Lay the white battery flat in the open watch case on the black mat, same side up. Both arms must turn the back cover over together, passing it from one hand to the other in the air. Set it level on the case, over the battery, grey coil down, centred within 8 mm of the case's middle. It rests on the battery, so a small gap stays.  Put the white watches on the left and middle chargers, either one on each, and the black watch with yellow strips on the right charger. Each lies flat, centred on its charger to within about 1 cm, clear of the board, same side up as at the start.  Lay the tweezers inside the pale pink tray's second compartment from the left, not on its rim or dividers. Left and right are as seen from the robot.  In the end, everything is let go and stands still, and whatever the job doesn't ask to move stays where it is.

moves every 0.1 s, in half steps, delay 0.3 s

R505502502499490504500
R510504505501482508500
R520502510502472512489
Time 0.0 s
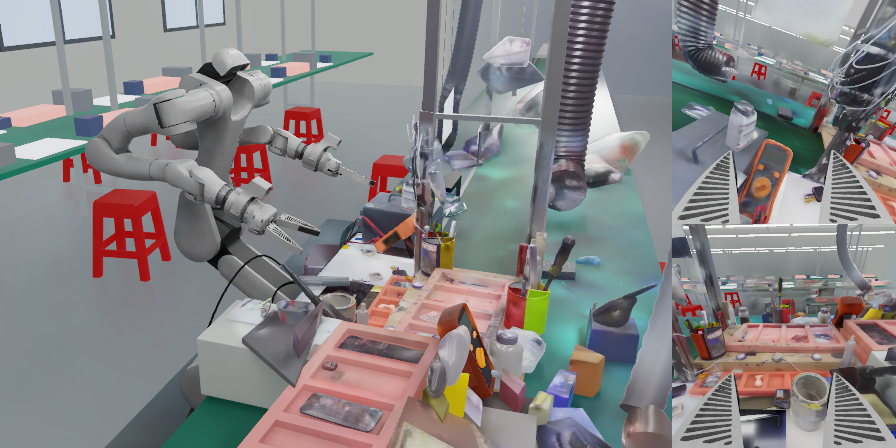C520 R483660648588538471468501405119e338618718 L529656772589535472482470406119e368617807

R525502510502464516489
R533502514501454521484
R540500516502446523490
R542498511500444523484e600554244
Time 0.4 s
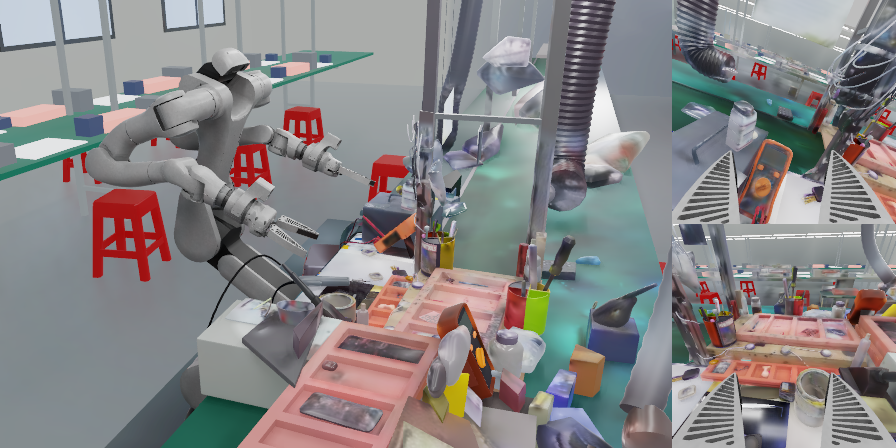C520 R484663649587546485483500402110e341627707 L529656772589535472482470406119e368617807

R542498504498442524489e594490250
R536504500496442525484
R535504498496444525490
R535504503499442526485
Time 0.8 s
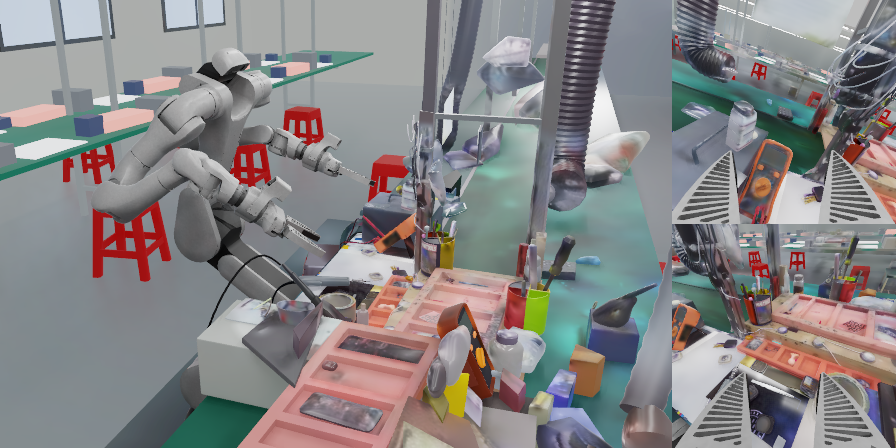C520 R490665653577561519520504402087e358643666 L529656772589535472482470406119e368617807

R537500496498444524490e611370357
R538494489495444523484e623358380
R541490479493444522489
R553484475494442519484e677432448
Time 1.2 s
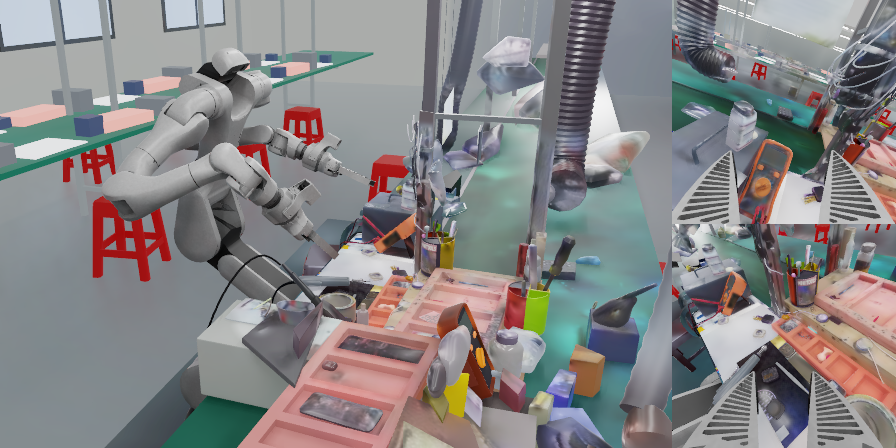C520 R494669658549573548557515419066e378629630 L529656772589535472482470406119e368617807

R562486476494432519489e703386451
R566524487488422515484e715382466
R570560488480410509490e730380484
R562604482468416494493e683400490
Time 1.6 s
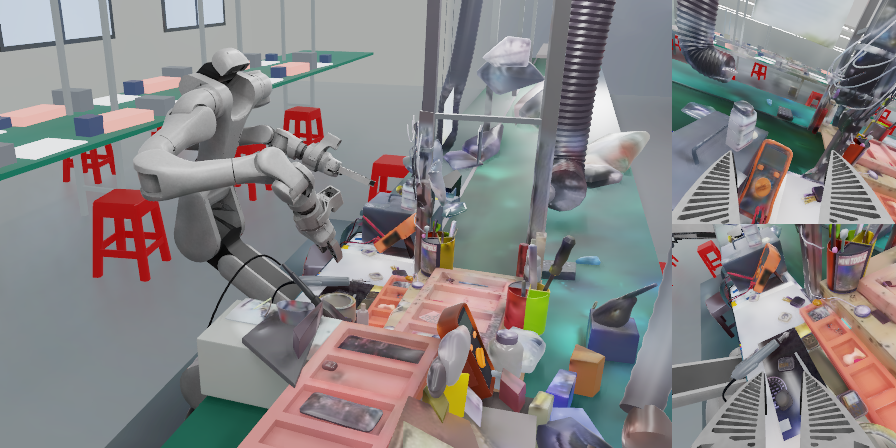C520 R497674661522577560575526439043e397615617 L529656772589535472482470406119e368617807

R553642477458422479500e637418492
R542656470454438467500e580434491
R536656470456454458500e531458491
R531616479470470462500e502476493
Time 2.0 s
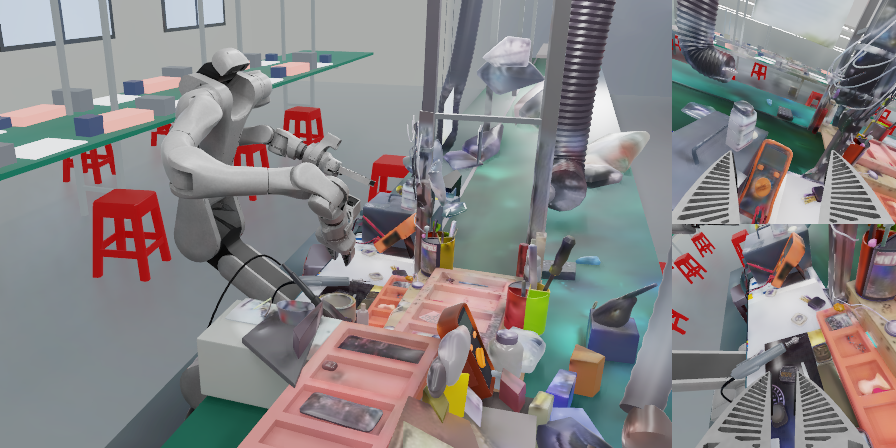C520 R503683668507576565586528458028e413612615 L529656772589535472482470406119e368617807

R525554500486486473500
R516512503495496487500
R501502502
R496504501
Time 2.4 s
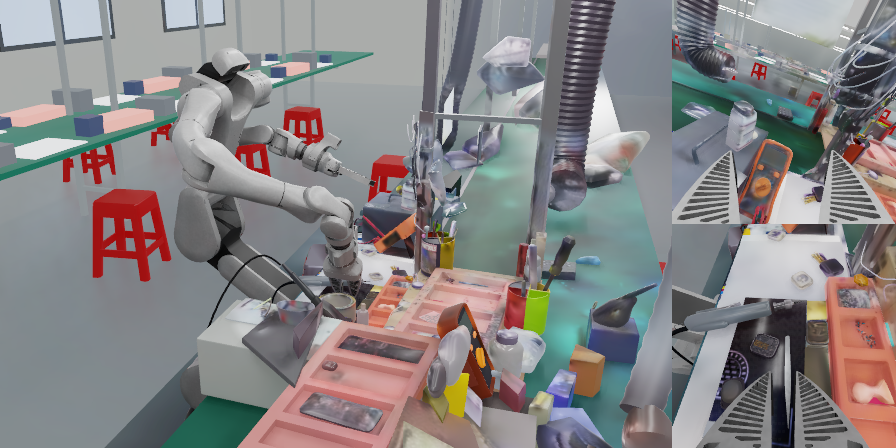C520 R508708665509586549597503476027e419607614 L529656772589535472482470406119e368617807

R496504501
R498504501
R498504501
hold
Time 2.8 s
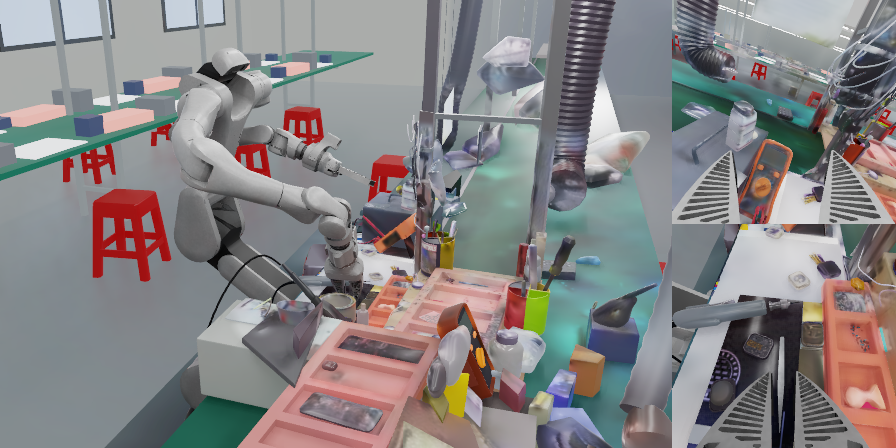C520 R509709665512587549597499477027e418607614 L529656772589535472482470406119e368617807

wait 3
R499506504
R500512506500502500500
R498514507
R498510505
R498508505
R499508504
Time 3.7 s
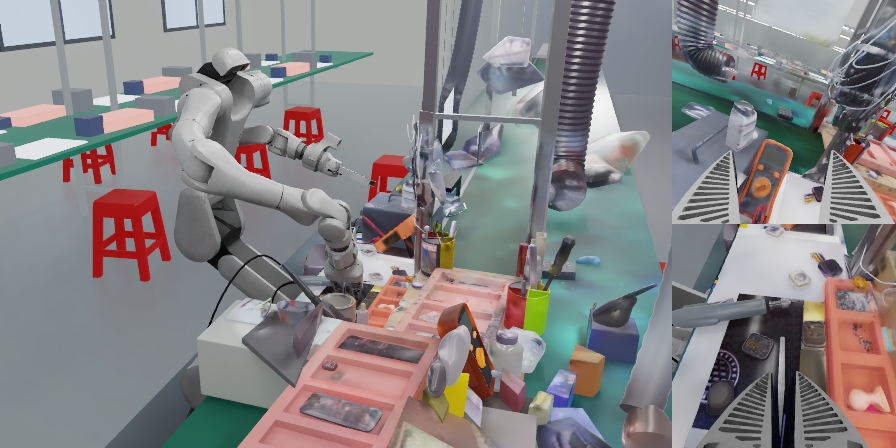C520 R509710666513587548597499477027e418608614 L529656772589535472482470406119e368617807

R499510504501502502500
R499512503
R499510503
R499504503
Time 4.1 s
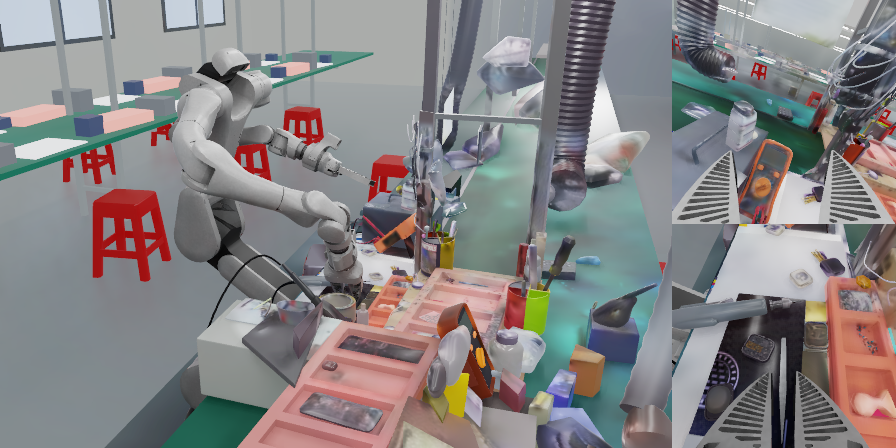C520 R509712667512586549597499477027e419608615 L529656772589535472482470406119e368617807

hold
R498500501500502500478
R500500500500502500478
R498500501501502502494
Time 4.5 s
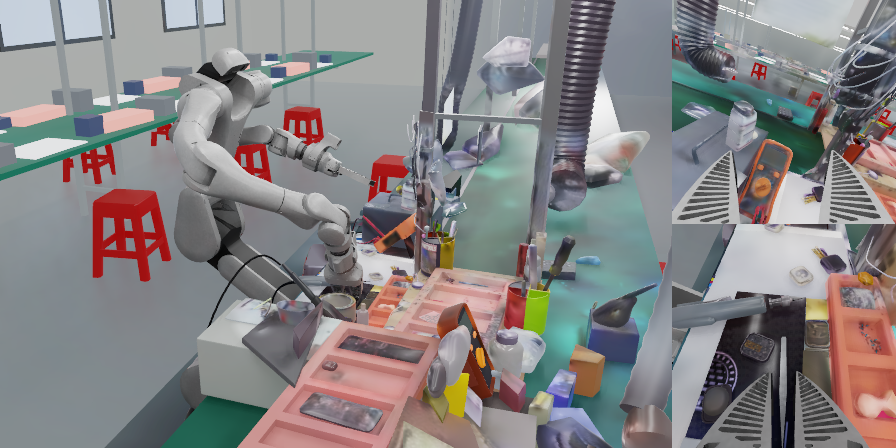C520 R509713667512587549597499476027e419609615 L529656772589535472482470406119e368617807

hold
hold
hold
hold
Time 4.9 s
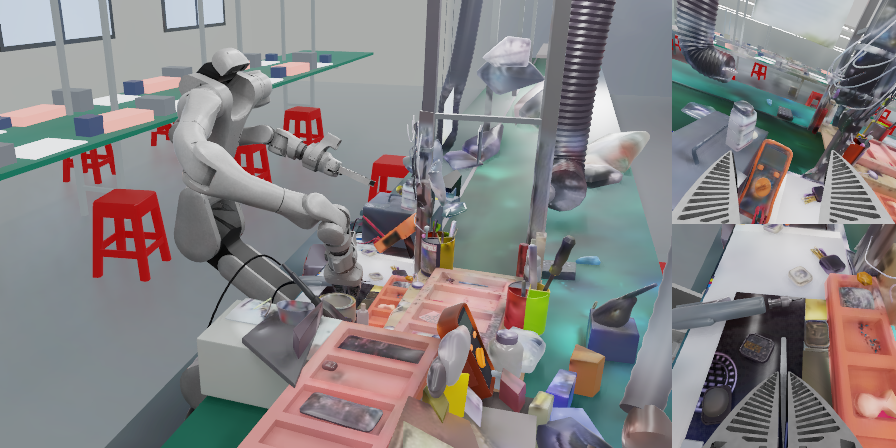C520 R509713668513586549597500475007e419609615 L529656772589535472482470406119e368617807

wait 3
R500482494
R500466487
R522436477499518498500
R536418470499534498500
R563414456499550496500
R583414452497560497500
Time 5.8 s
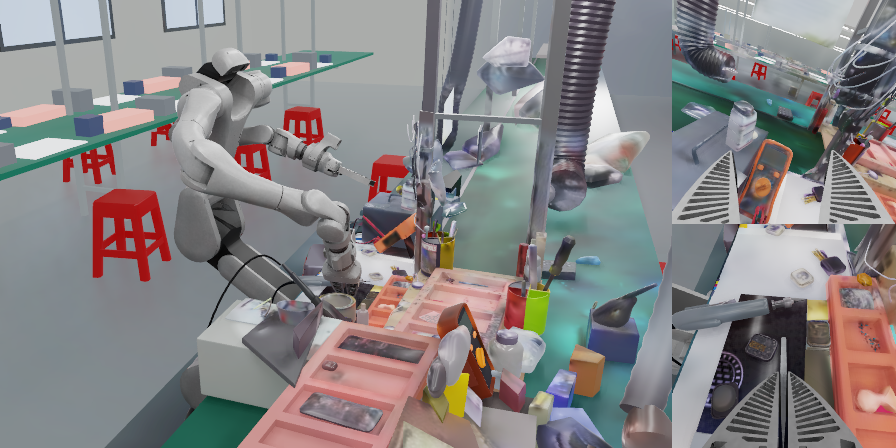C520 R508709666512586549596501473007e418607614 L529656772589535472482470406119e368617807

R594426448497564499500
R601438449497562499500
R607452449497562499500e560518515
R612460450497562499500e577530526
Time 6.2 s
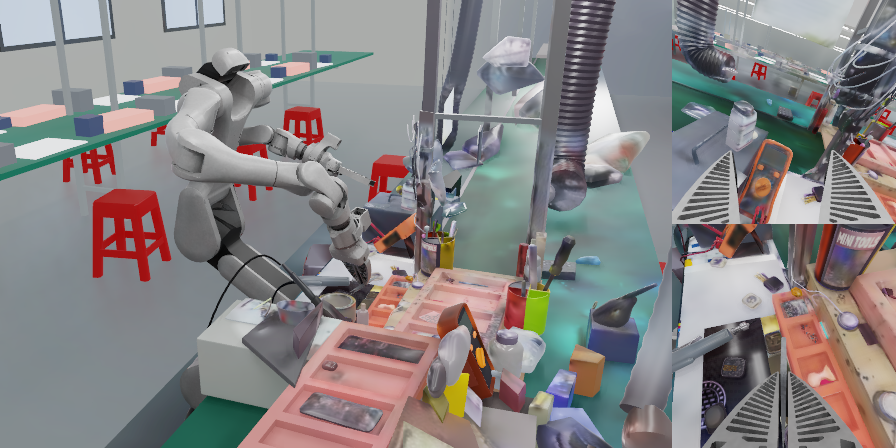C520 R524691658532586539576501435007e418602612 L529656772589535472482470406119e368617807

R594498460499560504500
R603498461499560504500
R609496461501562502500
R612500463500562500500
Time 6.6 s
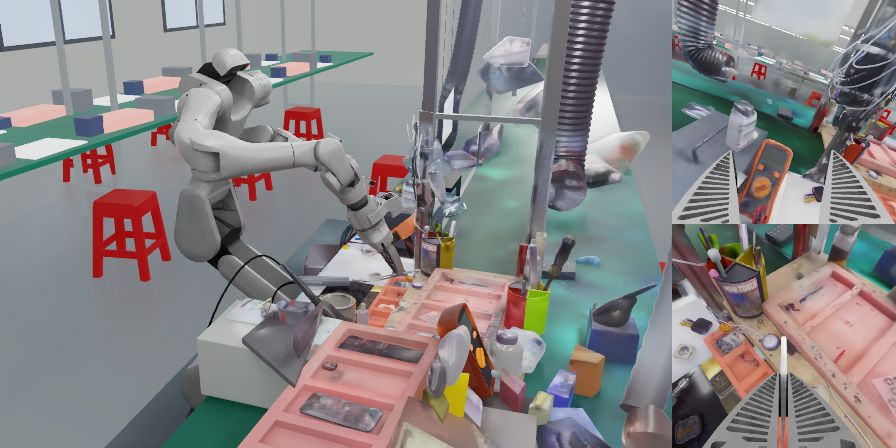C520 R544682648546586522543500410007e428604616 L529656772589535472482470406119e368617807

R599506469500554500500
R592502478500546500500
R571496484499534498500
R554490491501522496500
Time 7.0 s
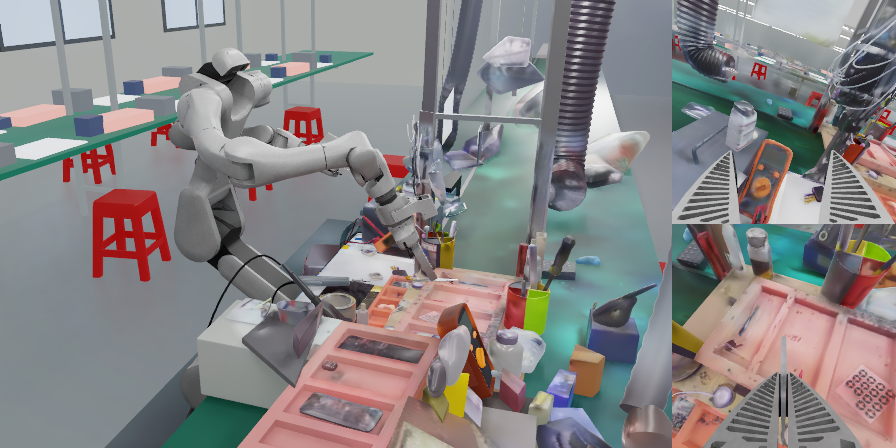C520 R565682638550587500500499400007e447609627 L529656772589535472482470406119e368617807

R530492496501512497500
R514490497
R508490497
R507490495
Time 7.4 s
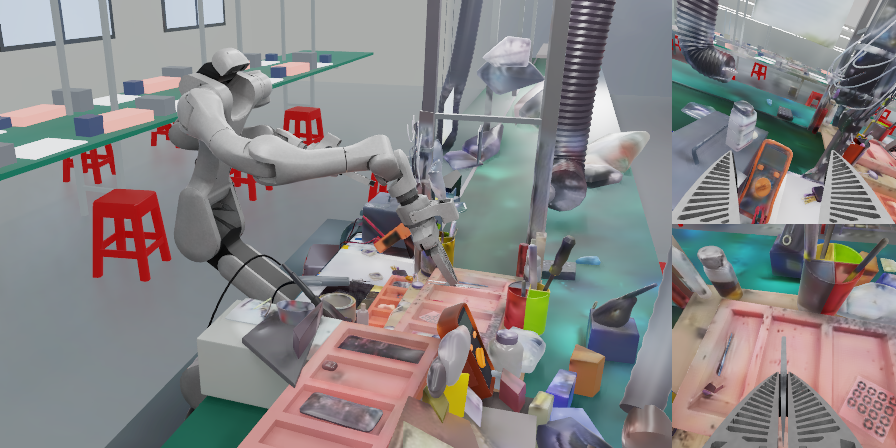C520 R577683635548587489479500402007e458610637 L529656772589535472482470406119e368617807

R507490495
R507492495
R505494496
R503496497
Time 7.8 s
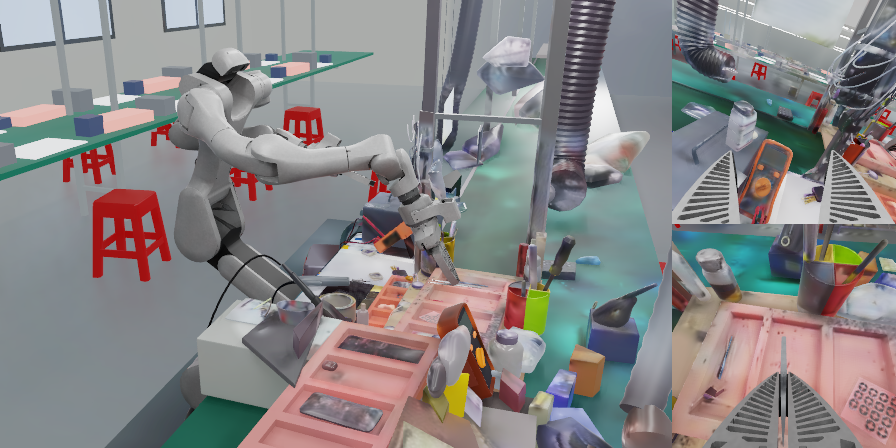C520 R577682635548587489478500402007e459610638 L529656772589535472482470406119e368617807

hold
hold
hold
R513512495
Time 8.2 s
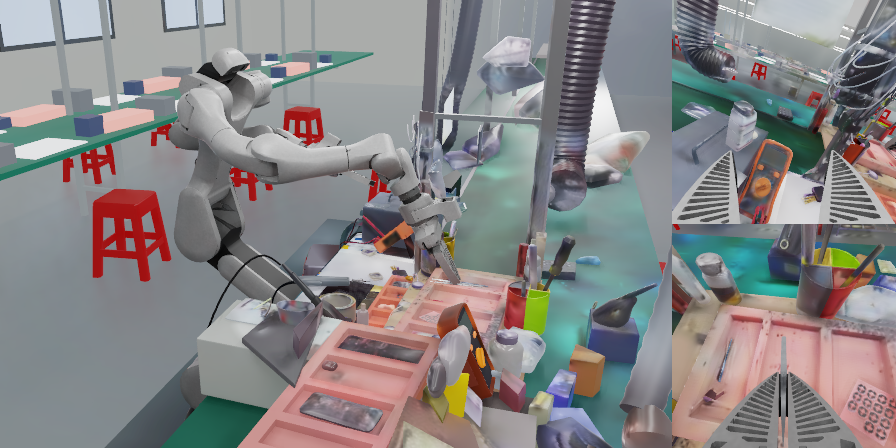C520 R578682635549587489478500402007e460609639 L529656772589535472482470406119e368617807

R525524491
R516520498
R511518502
R510524499
R508524499
R507520502
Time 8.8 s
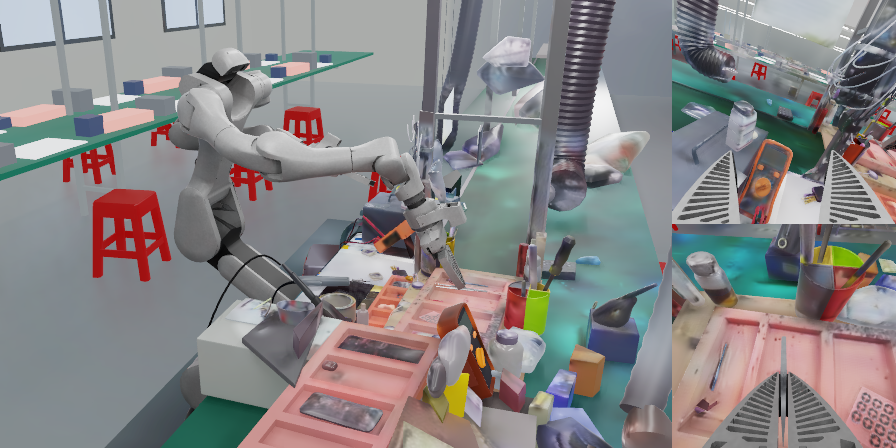C520 R581685633549587489477500403007e462609641 L529656772589535472482470406119e368617807

R505514502
R503512501
R500512500
R498514501
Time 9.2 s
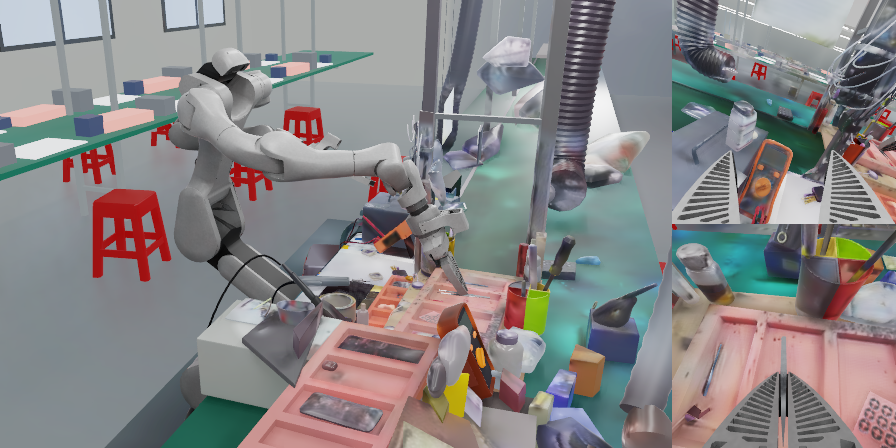C520 R583689633549587489477500403007e463609643 L529656772589535472482470406119e368617807

R499516503
R497520503
R497518503
R494514502
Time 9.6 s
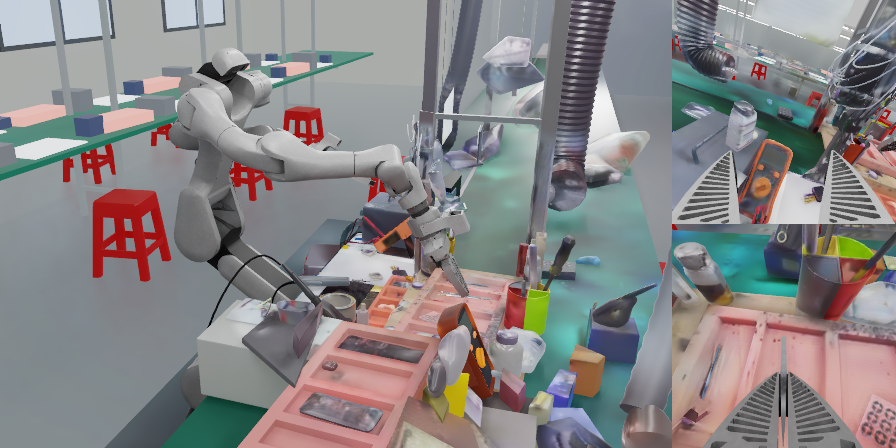C520 R584690633549586489477500403007e463610644 L529656772589535472482470406119e368617807

R494510502
R494510502500500500513
R496508501500500500513
R496508501501500502509
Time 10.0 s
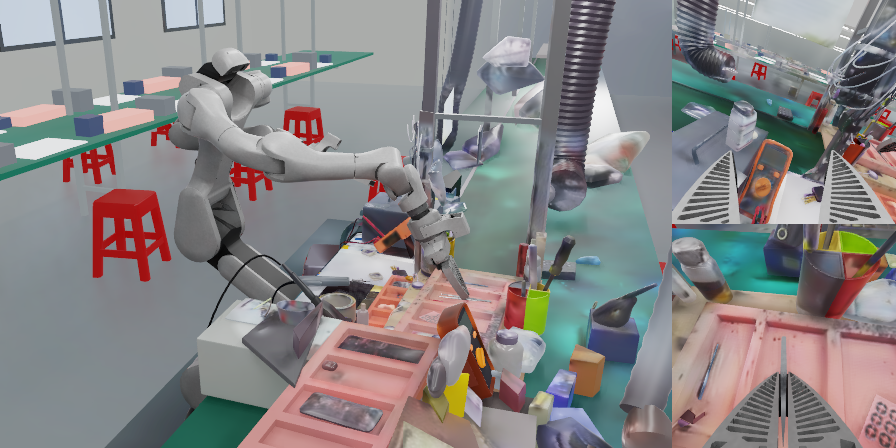C520 R584692633549586489477500403007e464610645 L529656772589535472482470406119e368617807

R496504501
hold
hold
hold
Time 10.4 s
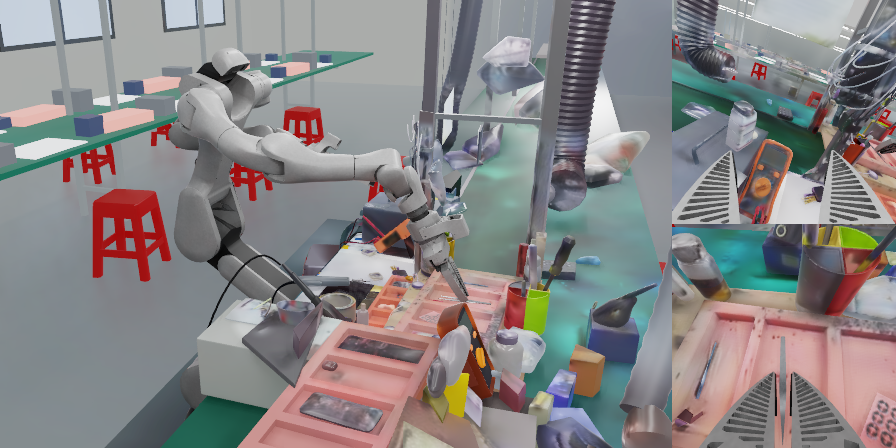C520 R583693633549586489477500403018e463611644 L529656772589535472482470406119e368617807

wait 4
R496484501
R491466503
R469448520499498498500
R449442535499494498500
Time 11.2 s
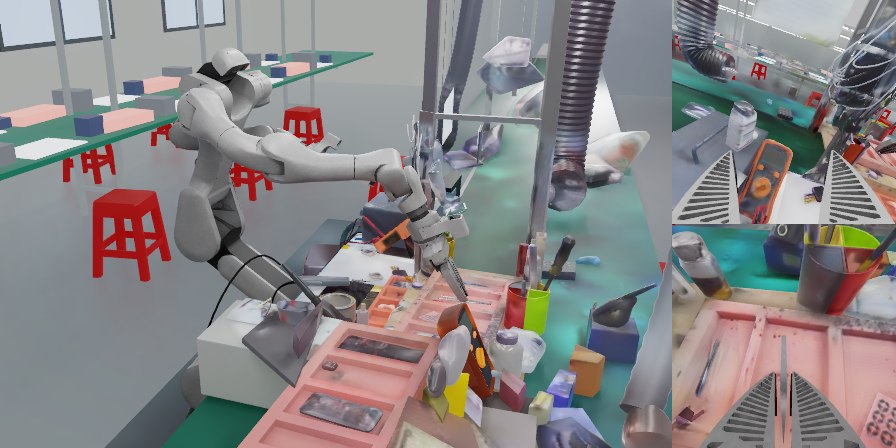C520 R583692633549587489477500403018e463611644 L529656772589535472482470406119e368617807

R423474563499486496510
R409496583498482494510
R402520594501480496514
R405528597501480496510
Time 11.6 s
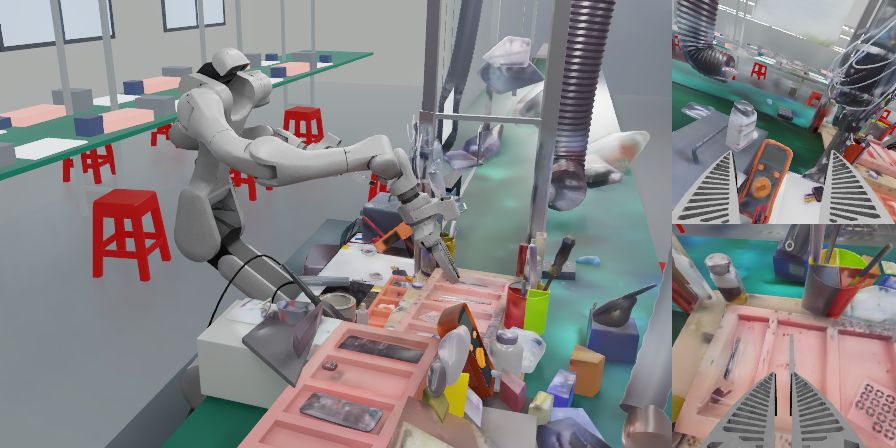C520 R576681640551586490480500402020e456612637 L529656772589535472482470406119e368617807

R409534602500480494514
R412538605502480493511
R418542603502482495515
R418544605501482496511
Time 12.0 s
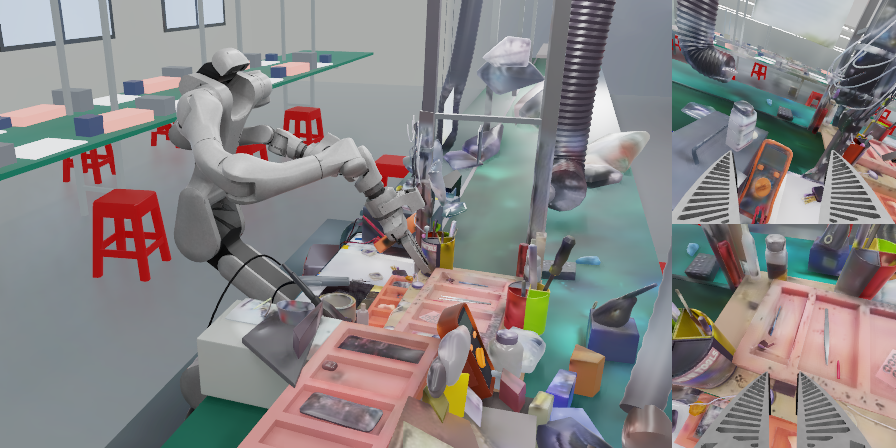C520 R558682659555583497495500400037e441621629 L529656772589535472482470406119e368617807

R422548608500480494512
R425550611502480495508
R428556615502480495500
R435558616502478495500
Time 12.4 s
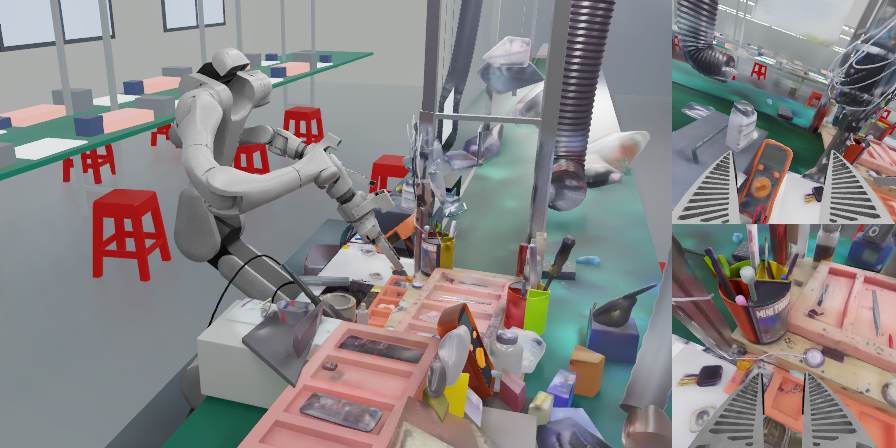C520 R542689680559580505509500400054e429628628 L529656772589535472482470406119e368617807

R451560608505480496500
R471558591505484496500
R490548561504492499500
R503536537502496499500
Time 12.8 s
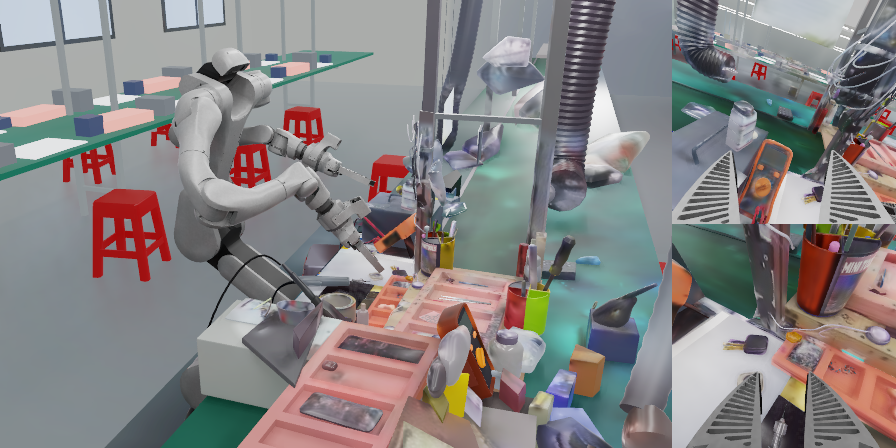C520 R530701702562578514524498403059e421635632 L529656772589535472482470406119e368617807

R507516519
R501506510e496510512
R499502504e494508508
R496504506
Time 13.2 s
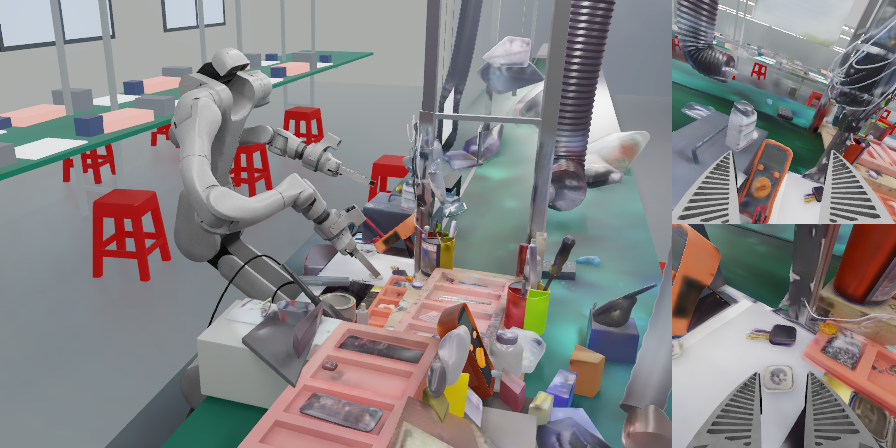C520 R528709712562577518530499405059e420640637 L529656772589535472482470406119e368617807

R498502505
hold
hold
hold
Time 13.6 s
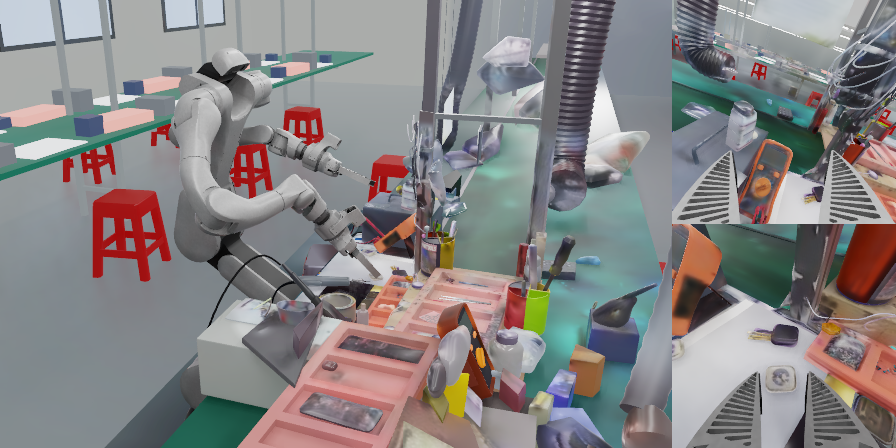C520 R528709712562576519530499405059e419641638 L529656772589535472482470406119e368617807

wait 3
R507506502500502500500
R510510503
R508510506500504500500
R504508505
R504506505
R505508502
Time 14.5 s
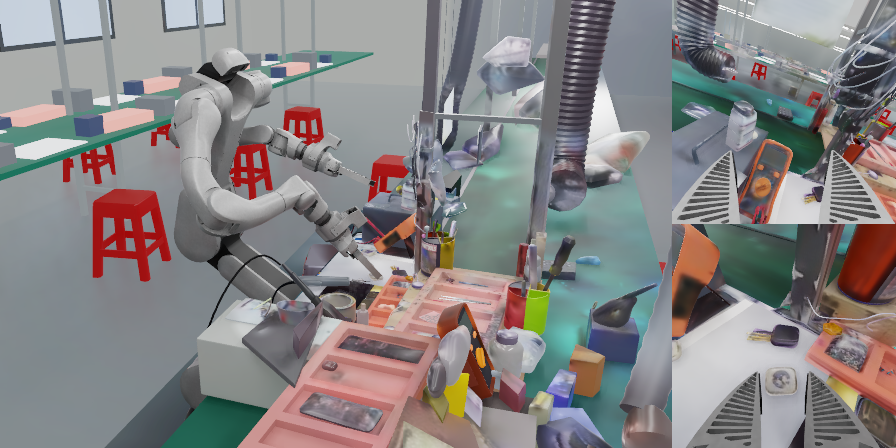C520 R529711713562576518529499404059e420642639 L529656772589535472482470406119e368617807

R508508504500502500500
R506508504e496514518
R506506504502502499500e493514517
R496510506
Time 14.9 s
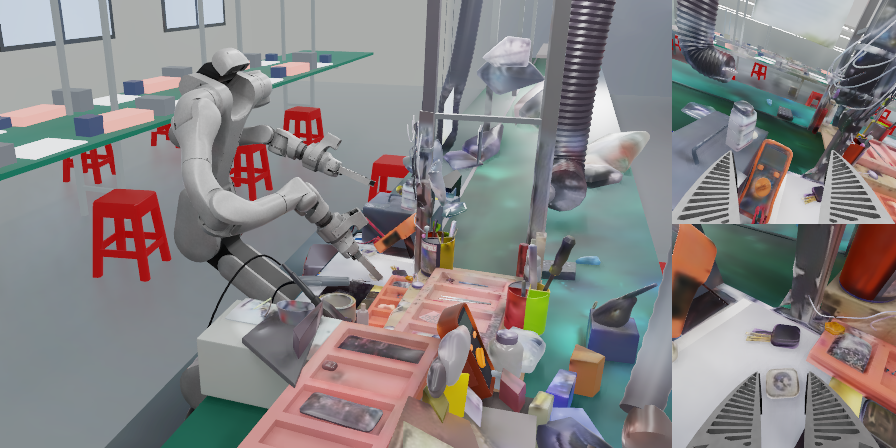C520 R530712714562577517528499404059e420643641 L529656772589535472482470406119e368617807

R496504501
R500498500500502500474
R502498499500502500474
R500498500500500500489
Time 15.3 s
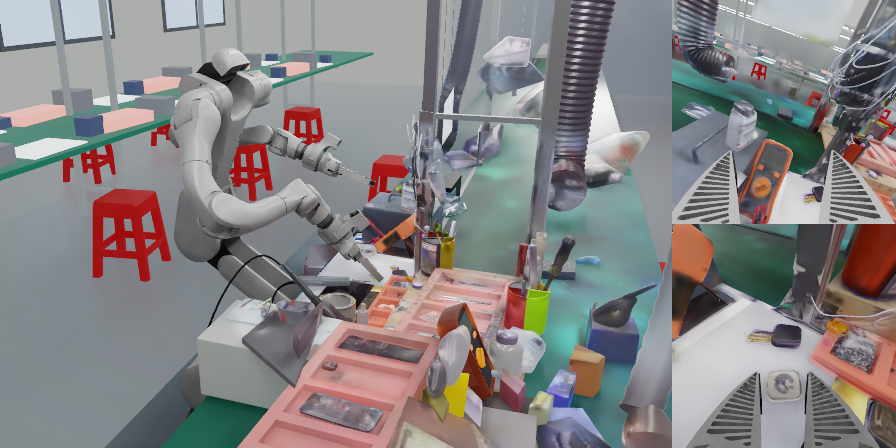C520 R531714714562576517527500404059e420645643 L529656772589535472482470406119e368617807

R500500500500500500494
R500500500500500500493
R500500500500500500493
hold
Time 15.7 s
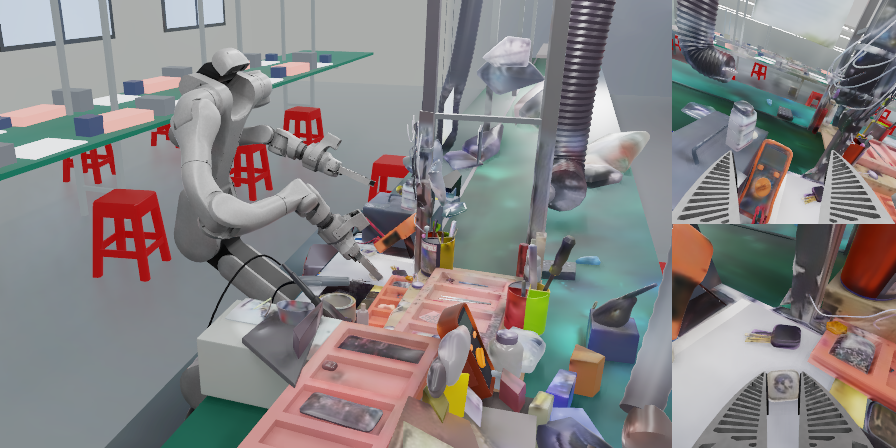C520 R531713714562576517527500404040e420645643 L529656772589535472482470406119e368617807

hold
R500500500500500500504
hold
R493484498500500500490
R485466495
R491442467498512501504
R495426444498522501500
R510428416505526496500e477484472
R509464442505516496500e483480470
R498498475
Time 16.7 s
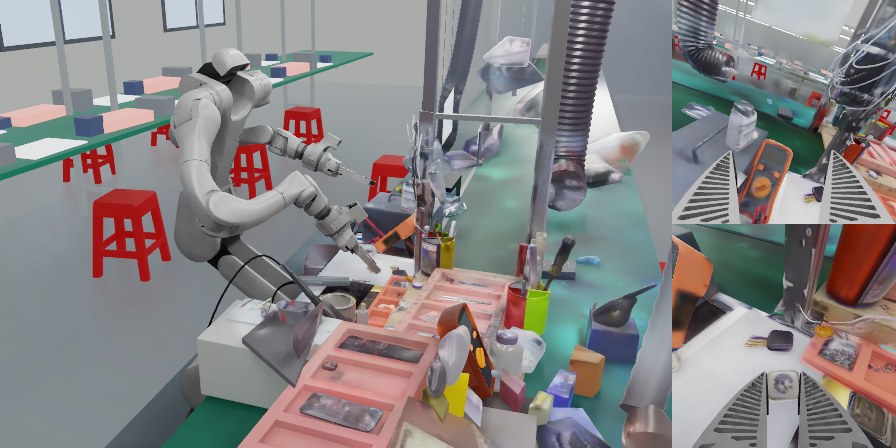C520 R530704710563577514521500402040e419644641 L529656772589535472482470406119e368617807

R501498496
R504496499
hold
hold
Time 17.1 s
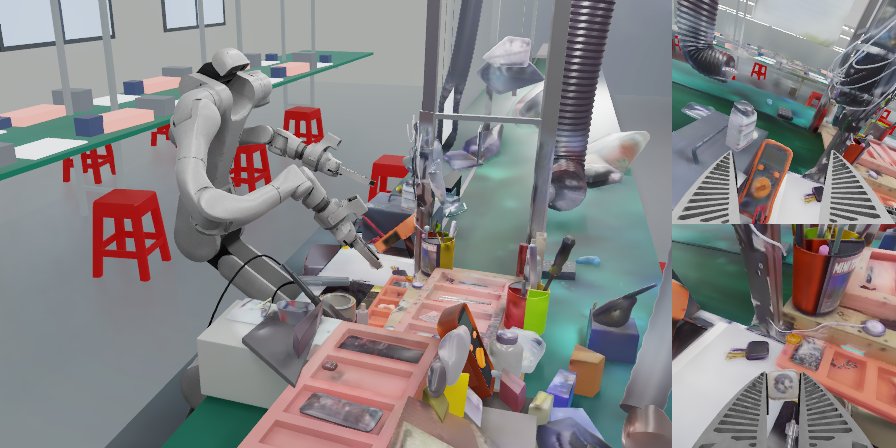C520 R530698701565575509512502401040e417641636 L529656772589535472482470406119e368617807

R505492485
R508488469
R517478439
R520474419498502501500
R526466393494506502500
R529464379494506502500
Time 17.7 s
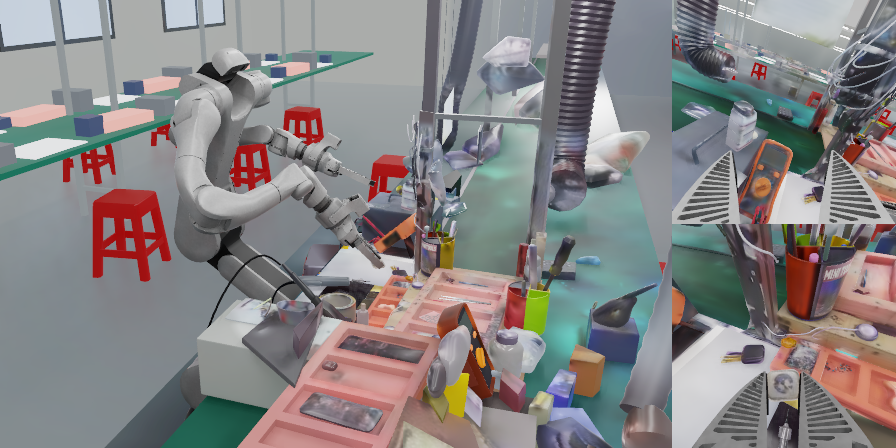C520 R532695696565575510512503401040e417637633 L529656772589535472482470406119e368617807

R528464388494506500500
R522470399494506502500
R516480431
R514486449496504501500
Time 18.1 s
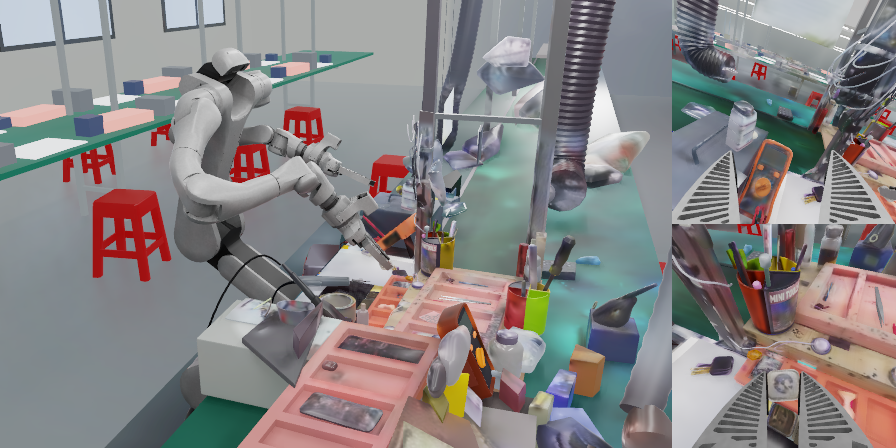C520 R537689678565576507509502400040e416630626 L529656772589535472482470406119e368617807

R503494473
R502496487
R500500494
R501500496
